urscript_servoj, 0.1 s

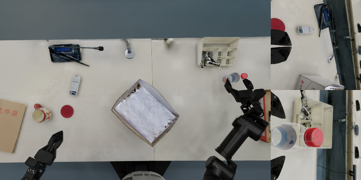R joints -23 -23 -30 -67 14 29 49, 581 -565 120, 82 7 -56, 8 -100 0, 89. L joints 38 10 62 -141 8 45 -71, 265 444 246, 75 -31 -58, -38 -92 0, 0. Camera 474 30 1172, 3 1 -100, 0 -100 -1
servoj([-0.4027, -0.4041, -0.5296, -1.1746, 0.2511, 0.5097, 0.8560]) # right
rq_move(8) # right
servoj([0.6601, 0.1793, 1.0737, -2.4620, 0.1467, 0.7898, -1.2421]) # left
rq_move(255) # left

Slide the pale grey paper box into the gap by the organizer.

servoj([-0.3856, -0.4044, -0.5329, -1.2138, 0.2531, 0.5419, 0.8677]) # right
rq_move(0) # right
servoj([0.7001, 0.2013, 1.0746, -2.4589, 0.2061, 0.7811, -1.1901]) # left
